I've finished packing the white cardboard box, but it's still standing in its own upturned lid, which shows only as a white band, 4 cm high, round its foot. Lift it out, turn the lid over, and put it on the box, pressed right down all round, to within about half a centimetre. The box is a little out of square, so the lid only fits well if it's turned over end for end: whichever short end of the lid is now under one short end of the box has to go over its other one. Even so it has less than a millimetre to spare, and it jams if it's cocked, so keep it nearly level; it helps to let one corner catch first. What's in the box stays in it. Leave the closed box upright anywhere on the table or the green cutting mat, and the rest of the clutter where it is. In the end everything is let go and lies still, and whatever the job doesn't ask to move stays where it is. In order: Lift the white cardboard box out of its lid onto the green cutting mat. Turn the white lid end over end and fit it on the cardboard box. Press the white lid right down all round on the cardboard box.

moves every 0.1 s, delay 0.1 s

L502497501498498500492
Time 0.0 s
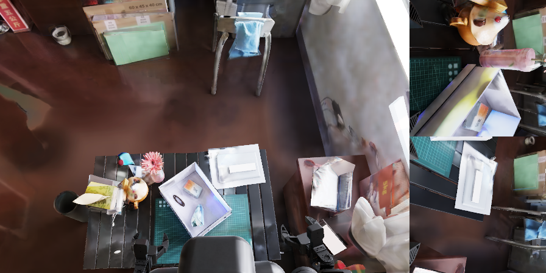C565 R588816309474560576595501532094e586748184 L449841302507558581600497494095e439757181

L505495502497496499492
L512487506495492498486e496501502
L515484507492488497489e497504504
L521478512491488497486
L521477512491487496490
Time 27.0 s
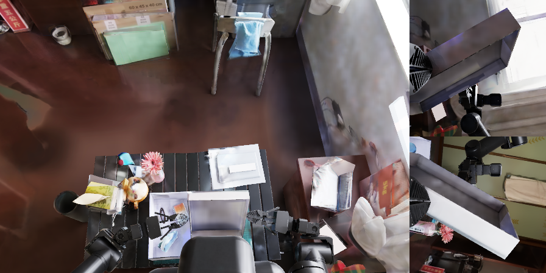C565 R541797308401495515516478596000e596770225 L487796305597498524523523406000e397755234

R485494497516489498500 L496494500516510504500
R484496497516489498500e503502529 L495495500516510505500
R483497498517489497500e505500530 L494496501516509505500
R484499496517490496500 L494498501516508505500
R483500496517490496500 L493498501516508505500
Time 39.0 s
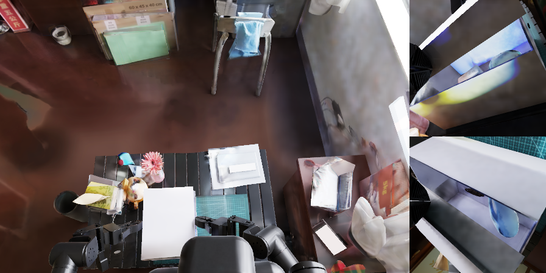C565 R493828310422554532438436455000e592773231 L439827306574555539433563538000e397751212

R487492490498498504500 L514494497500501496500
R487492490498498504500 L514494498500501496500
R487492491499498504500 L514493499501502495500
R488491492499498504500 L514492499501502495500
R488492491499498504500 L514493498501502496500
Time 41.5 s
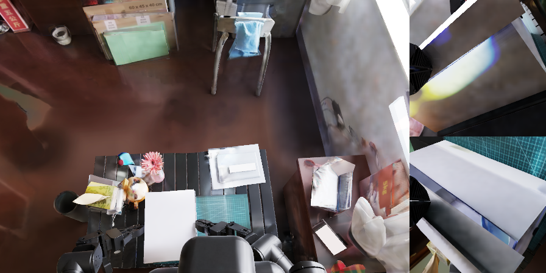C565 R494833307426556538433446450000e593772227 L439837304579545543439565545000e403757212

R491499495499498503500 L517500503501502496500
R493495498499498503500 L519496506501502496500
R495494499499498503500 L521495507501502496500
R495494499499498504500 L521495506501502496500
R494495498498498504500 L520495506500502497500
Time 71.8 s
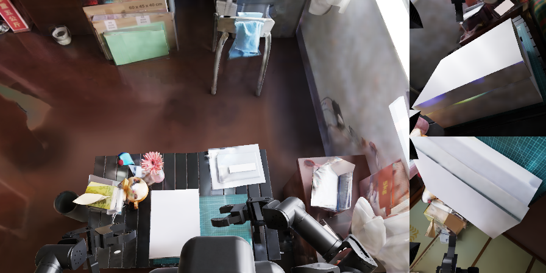C565 R508821312412547500462428442094e613759258 L433821301578552536437568537094e386735215

R502495506 L497496505
R502496507 L498496505
R502495507 L499496505
R501496505 L500496504
R500497502 L501497502
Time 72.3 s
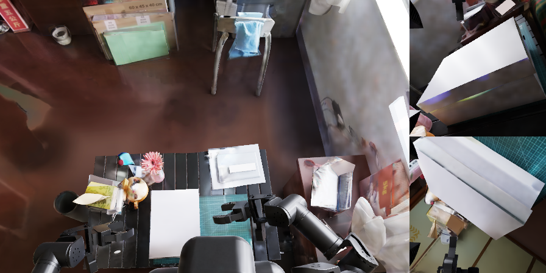C565 R510820314412547500462428442094e614758259 L432820303578552536437568537094e386735217

R499497501 L502497501
R498497501 L502497501e498497503
R498497501 L502498501
R498497501
R498497501
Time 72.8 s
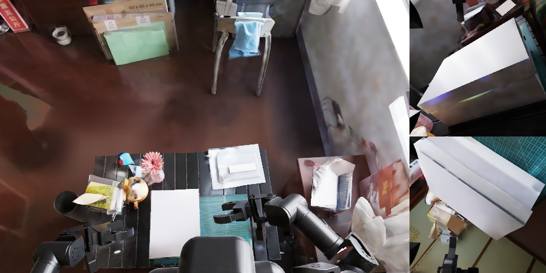C565 R510820314412547500462428442094e614758260 L432820303578551536438569538094e385735217

R498498501 L500498501
hold
hold
hold
hold
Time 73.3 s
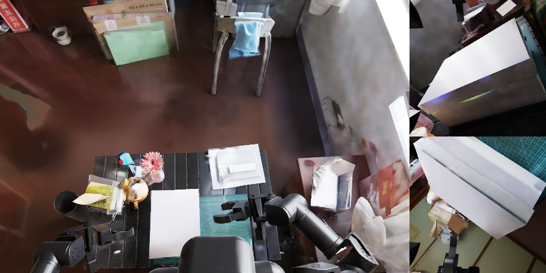C565 R510819314411547500462428442094e614758260 L432820303578551536438569538094e385735217

hold
hold
hold
hold
hold
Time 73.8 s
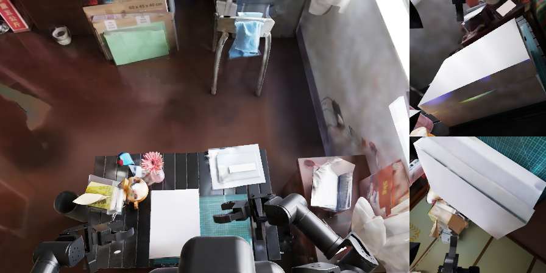C565 R510819314411546500462428442094e614758260 L432820303578551536438569538094e385734217

hold
hold
hold
hold
hold
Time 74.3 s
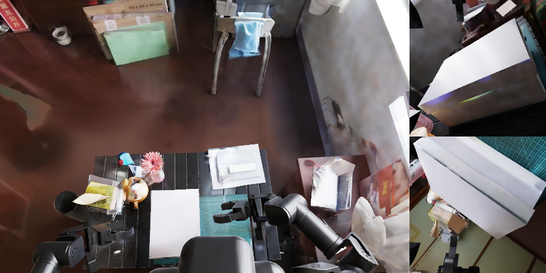C565 R510819314411546500462428442094e614758260 L432820303578551536438569538094e385734217

done
